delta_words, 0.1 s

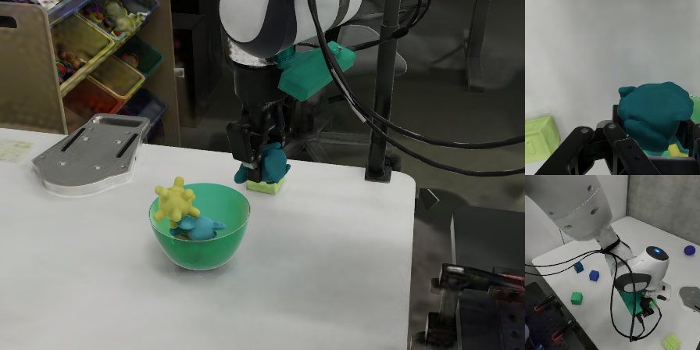R 4 493 824, 3 100 -2, -55 0 -84, 51. Camera 646, 0 52 85, 100 0 0

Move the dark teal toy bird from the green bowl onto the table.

R right 33 down 20 away 11 tipaway 1 ccw 13 tipleft 1 close 40
